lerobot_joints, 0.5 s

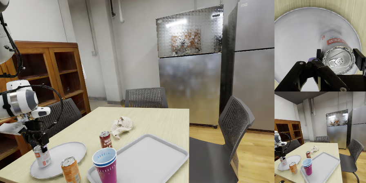R joints 23 21 16 -135 -15 154 48, 387 330 95, 0 0 -100, -1 100 0, 58. Camera -20 -358 490, 91 33 -25, 31 -94 -11
{"j1.pos": 22.9, "j2.pos": 21.0, "j3.pos": 15.7, "j4.pos": -135.1, "j5.pos": -14.5, "j6.pos": 154.3, "j7.pos": 48.3, "grip.pos": 67}

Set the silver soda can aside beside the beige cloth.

{"j1.pos": 17.4, "j2.pos": 15.2, "j3.pos": 17.8, "j4.pos": -134.3, "j5.pos": -9.8, "j6.pos": 148.1, "j7.pos": 38.9, "grip.pos": 21}
